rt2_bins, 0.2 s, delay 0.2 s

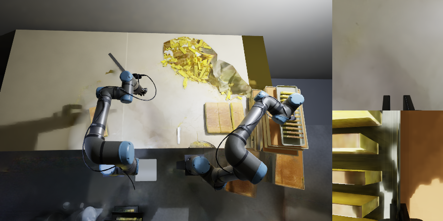R 345 -891 315, -2 -29 -96, 9 95 -29, 5. L 530 99 204, 1 -28 -96, -1 -96 28, 17. Camera -4 1 1566, 28 -6 -96, -2 -100 6

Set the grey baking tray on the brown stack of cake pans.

0 128 127 127 128 128 128 254 128 128 128 128 128 128 207
